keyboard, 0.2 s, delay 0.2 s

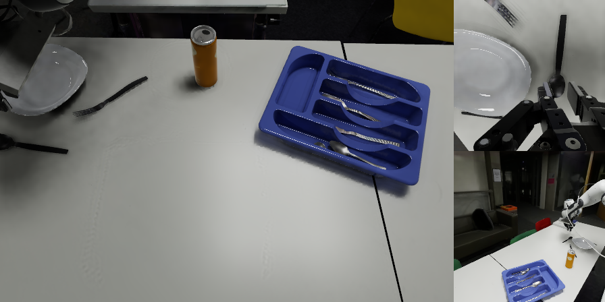R -398 439 325, -25 97 6, -14 2 -99, 24. Camera 596, 1 89 45, 100 -1 0

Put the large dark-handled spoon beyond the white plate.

esc
